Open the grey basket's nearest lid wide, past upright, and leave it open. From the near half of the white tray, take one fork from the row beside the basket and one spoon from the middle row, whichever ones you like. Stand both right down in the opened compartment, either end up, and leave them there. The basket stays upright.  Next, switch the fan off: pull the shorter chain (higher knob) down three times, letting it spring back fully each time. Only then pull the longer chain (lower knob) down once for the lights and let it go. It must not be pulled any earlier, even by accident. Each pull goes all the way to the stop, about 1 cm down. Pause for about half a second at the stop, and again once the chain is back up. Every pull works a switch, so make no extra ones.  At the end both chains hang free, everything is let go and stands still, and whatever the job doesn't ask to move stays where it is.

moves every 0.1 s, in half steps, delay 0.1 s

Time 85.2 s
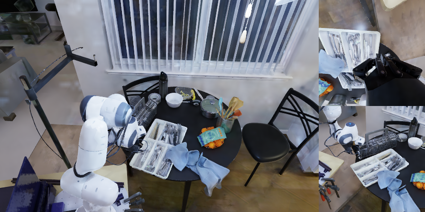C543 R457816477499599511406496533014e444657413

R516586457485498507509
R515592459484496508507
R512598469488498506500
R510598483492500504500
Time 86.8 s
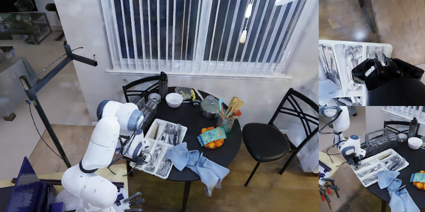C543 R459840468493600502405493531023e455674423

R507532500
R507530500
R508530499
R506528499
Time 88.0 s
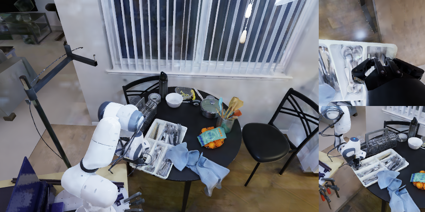C543 R460845468495600502405495532023e454678426

R499494494
R498494496
R498494496
R498494496
R498494496
R499494494
R499496494
R498498496
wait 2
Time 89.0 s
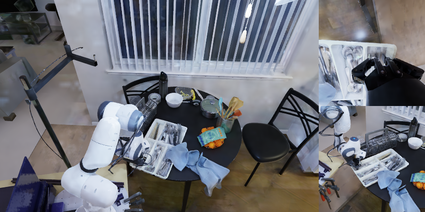C543 R460844468495600502405495531023e454678426

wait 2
R500504493
R501506488
R499506487
R501512491
R502516497
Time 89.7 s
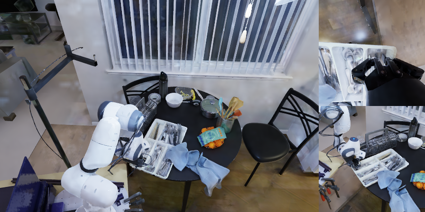C543 R459844466495600501405495532023e454678426

R502522501
R503522502
R503522502
R502522504
R504520505
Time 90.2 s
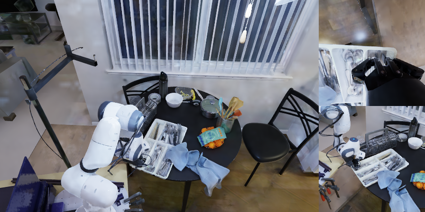C543 R459845465495600500405495532023e454678426

R504518505
R504518508
R504514508
R504510508
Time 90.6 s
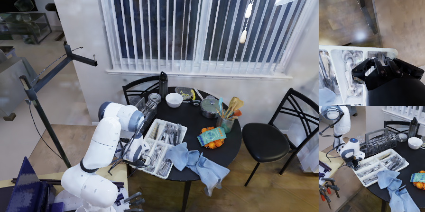C543 R459846465495600501405495532023e455679427

R502504507
R502500504
hold
hold
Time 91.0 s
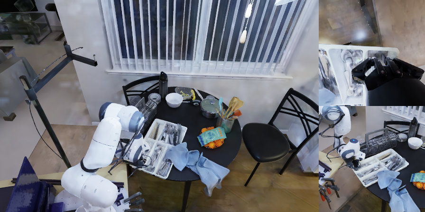C543 R459847466495600502405495532023e455680427

hold
hold
R500500500500498500477
R500500500500498500477
R498500499500498500479
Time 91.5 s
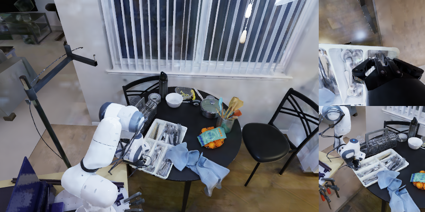C543 R459847466495600502405495532018e455680427

R498500499500500500485
R498500499500500500485
R498500499500500500485
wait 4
R500480497
R501462498
R501430498
R501398498
R499364494
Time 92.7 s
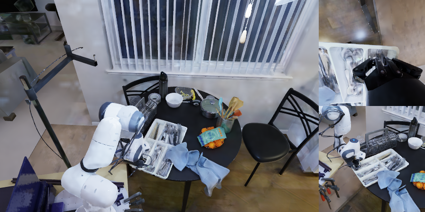C543 R460846467495600503405495531016e455678426

R497344488
R494370481
R493406475
R493444473
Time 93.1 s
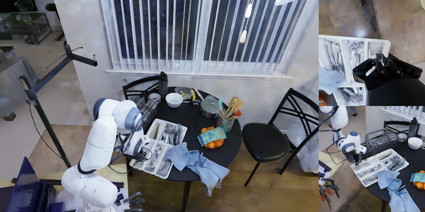C543 R461830470496600504405495531016e453667419

R492470474495502504490
R491482479495502504490
R495484486
R499484494
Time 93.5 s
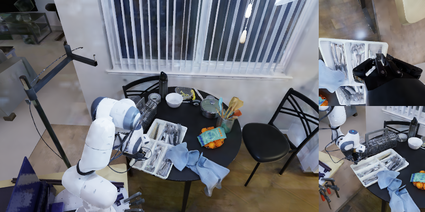C543 R460827467495600502405495531016e452662416

R500486500
R499492502
hold
hold
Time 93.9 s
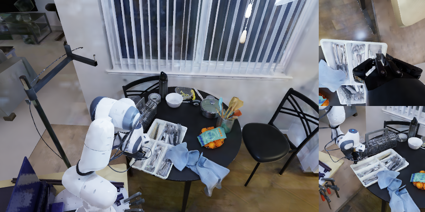C543 R460824466495600501405495531016e452661414

R500504500
R502504501
R500504503
R500504503
R500504503
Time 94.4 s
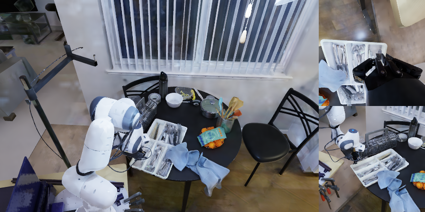C543 R460824466495600501405494532016e452661414

R500504503
R500504503
R500504503
R500504503
R500504503
R500504503
R500504503
R500504503
R500504503
R500502503
R502502504
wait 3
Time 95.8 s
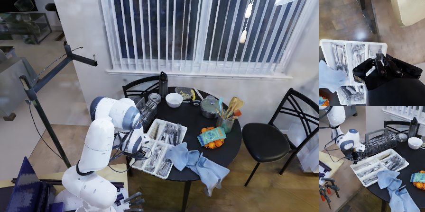C543 R460825466494600501405494532016e452661414

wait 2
R486480505496510509490
R472458512490520520490
R460440518486528529490
R462422522482532534490
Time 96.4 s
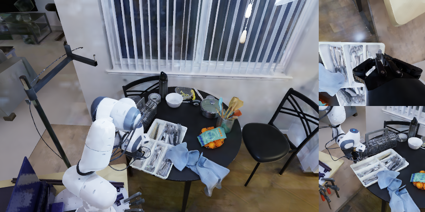C543 R457824467489599500408490537016e453660413

R466414522482532534490
R465412521481532536490
R464416523481532536490
R461420526481534536490
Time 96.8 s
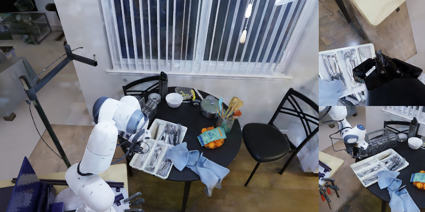C543 R450814472471596495418478553016e457657408

R463422530481534536490
R465424534480536535490
R467426538480536535490
R471428540479538536490
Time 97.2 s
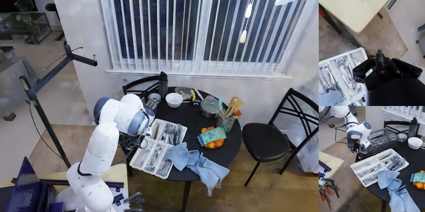C543 R444804478453588494433469567016e459656405

R473432544479538536490
R475438548477538538490
R477444552477536538490
R480448555476536540490
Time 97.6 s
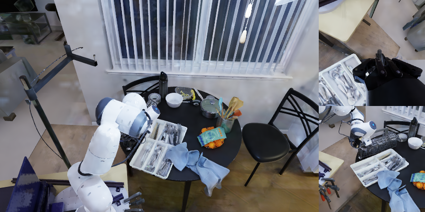C543 R440794485437578498452464580016e461657405

R482450559476536540490
R485452558476536540490
R488452561476536540490
R490454562475536541490
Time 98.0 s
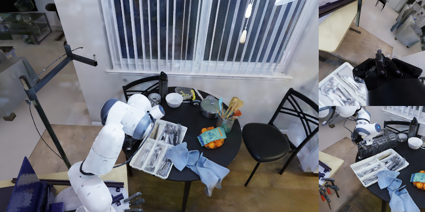C543 R437787494424565504474464590016e465661406

R492456561475536541490
R494458562475536541490
R498460560475536541490
R500462562475534541490
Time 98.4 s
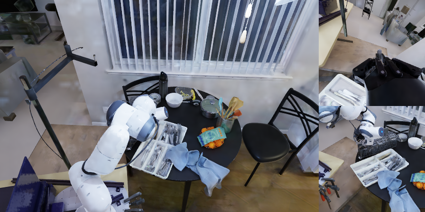C543 R435781504415550514497469595016e469666408

R502464561475534541490
R505468561475532541490
R505476541479522532490
R506478536480520530490
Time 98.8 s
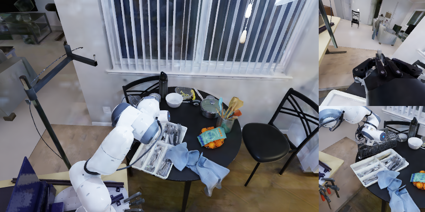C543 R435777513410536525519479596015e473672409

R508480533482520529490
R506478532483520527490
R506480522486514522490
R506484519486512519490
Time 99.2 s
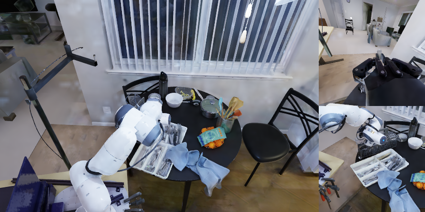C543 R435776519410527533531487594015e476676410

R505484516487510518490
R505486516487510518490
R505486516487510518490
R505488516487510518490
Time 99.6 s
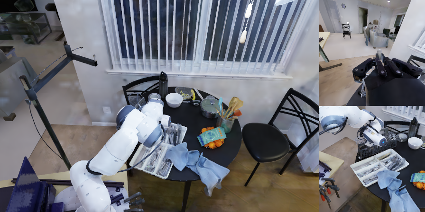C543 R436775522410523538537491593015e477678411

R507488515487510518490
R506490509489506515490
R505490504490504510490
R503490500492502507490
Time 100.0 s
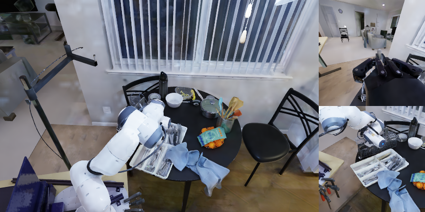C543 R436774524411519541541496591015e478679411

R503490500492500507490
R502490497494500505490
R502492497492500504490
R502492497494500505490
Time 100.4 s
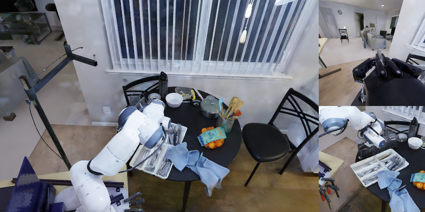C543 R437774525411518542542497591015e478680411

R501496496
R499498494
R498500493
R498502493
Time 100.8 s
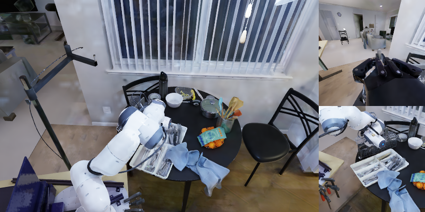C543 R437773525411517542543500590015e479680410

R496502495
R498502496
R498502496
R500502497
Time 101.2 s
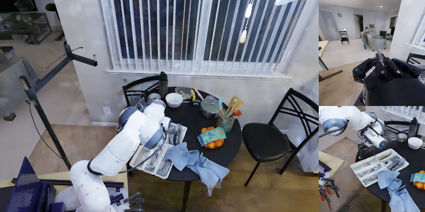C543 R437773524411516542543501590015e479680410

hold
hold
hold
hold
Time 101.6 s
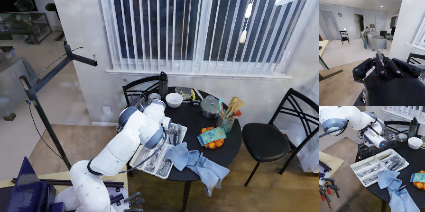C543 R437773524411517541542500591015e479680410

R501526498
R503554500
R504582501
R508602503
R511614508
R513618512
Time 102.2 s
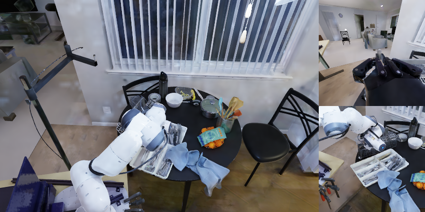C543 R437782522410516541542502591015e481686412

R513608517504500495490
R511596518505500494490
R510582517505500494490
R507568515503498492490
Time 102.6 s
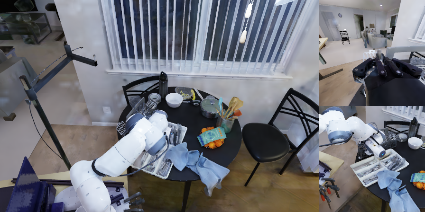C543 R439796522410515541542503591015e483697414

R505558514503498492490
R503546512503498492490
R502538511504498495490
R501536508504498495490
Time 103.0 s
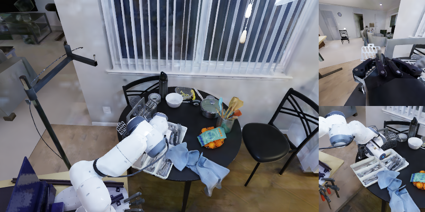C543 R440802523410516542543503590015e483703416

R501534506504498495490
R500534503504498495490
R500532503504498495490
R499532504504498495490
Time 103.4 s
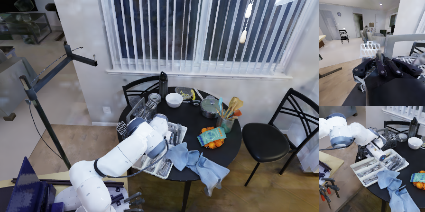C543 R440806524411516542543503590015e483706417

R498524503504496495490
R498520503504496495490
R498514503505496494490
R498512503505498494490
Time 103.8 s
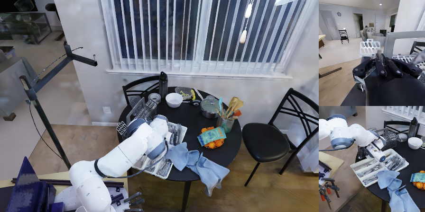C543 R440808524411515542543503590015e483708417

R498512503502498494490
R496512502502498494490
R496510502
R498504503
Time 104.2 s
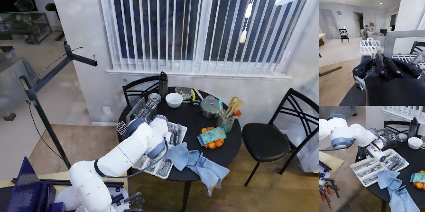C543 R440809524410517541542501591015e482708418

hold
R503496502
R504496501
R503496500
